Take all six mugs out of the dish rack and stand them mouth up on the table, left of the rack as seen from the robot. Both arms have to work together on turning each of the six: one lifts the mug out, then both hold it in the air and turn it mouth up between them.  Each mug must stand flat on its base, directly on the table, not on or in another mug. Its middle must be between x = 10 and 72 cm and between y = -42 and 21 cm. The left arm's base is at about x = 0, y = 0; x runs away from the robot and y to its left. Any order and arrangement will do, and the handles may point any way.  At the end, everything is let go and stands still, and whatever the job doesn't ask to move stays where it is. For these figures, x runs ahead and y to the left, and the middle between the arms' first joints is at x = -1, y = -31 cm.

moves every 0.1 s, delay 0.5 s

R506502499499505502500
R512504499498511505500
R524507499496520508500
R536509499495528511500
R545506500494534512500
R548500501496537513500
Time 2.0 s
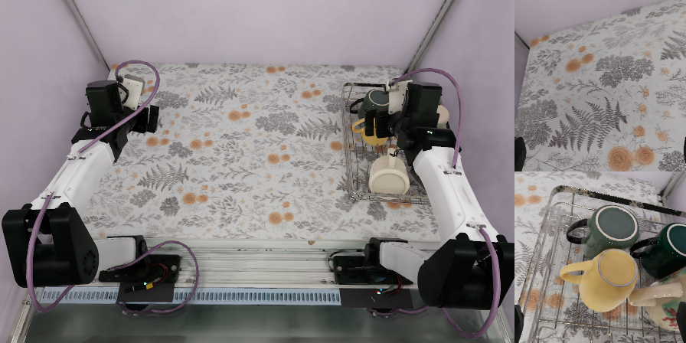C560 R587656383513561578597478501093 L421661393494552585597525492094

R548497502496538512500
R548499500496538512500
R547500499495538512500
R547501499495537511500
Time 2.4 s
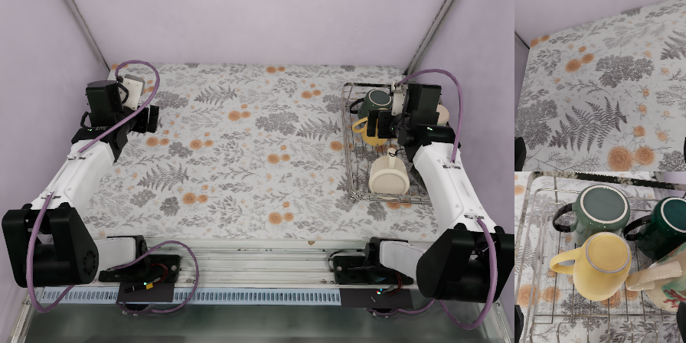C560 R594662383521568570598486484093 L421661393494552585597525492094

R542498502497532509500
R538495504498526506500
R525494502499517503500
R515492500500511500500
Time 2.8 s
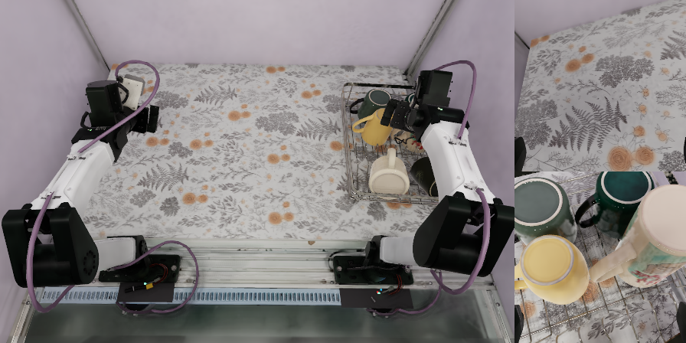C560 R607664385534575556588495453093 L421661393494552585597525492094

R507492497500507499500
R506491497501505498500
R506491498501504498500
R506490499501504498500
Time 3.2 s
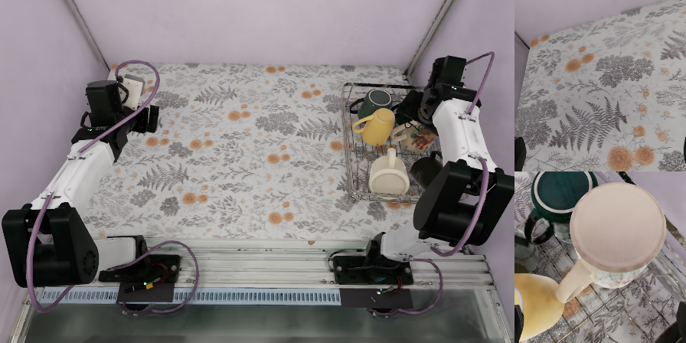C560 R618665387540581543574500433093 L421661393494552585597525492094

R505490500501503498500
R505490500501503498500
R505490500502503498500
R505490501502503498500
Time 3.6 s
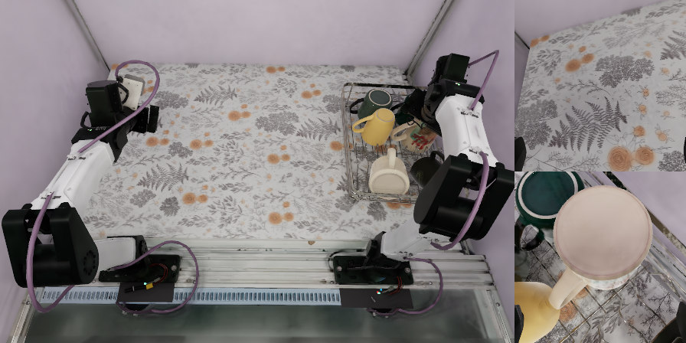C560 R619665386540582542572500431093 L421661393494552585597525492094

R505490501502503498500
R505490501502503498500
R505490501502503498500
R505490501502503498500
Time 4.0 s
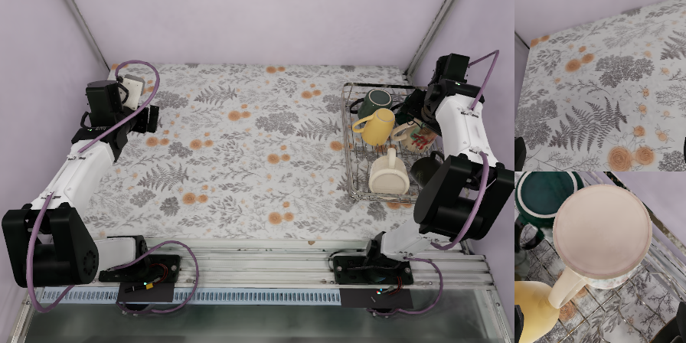C560 R619665386540582541572500430093 L421661393494552585597525492094

R505491500501503498500
R504493500501503498500
R503497499
R502500498
R501501498
hold
R508513510498499497500 L505497500502501495468
R516525521498498494500 L509493500504501491468
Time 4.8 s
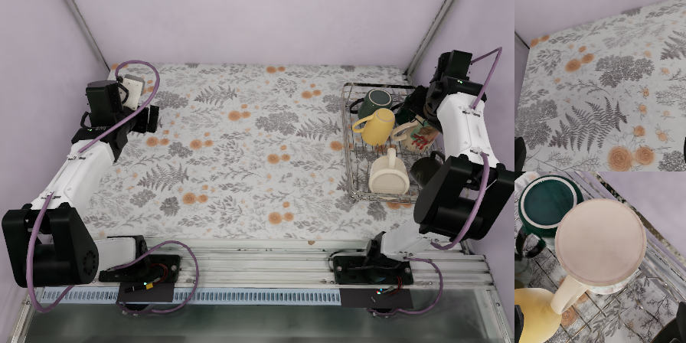C560 R620663387542580542570501429093 L421661393494552585597525492094

R520534524498498495500 L516487497508502483479
R521537523498498496500 L523480495512503476500
R518533515499498497500 L527473494516504472500
R516528512 L530468494518505470500
